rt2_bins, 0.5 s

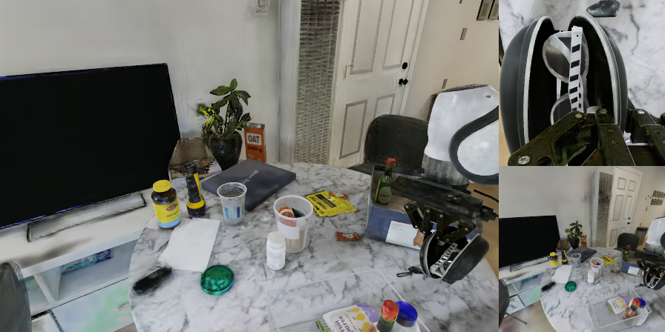R 319 -14 148, -9 2 -100, 98 -17 -9, 16. Camera 262 597 592, 65 -61 -44, -70 -72 -3

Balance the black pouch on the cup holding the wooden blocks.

0 191 143 157 127 127 129 255
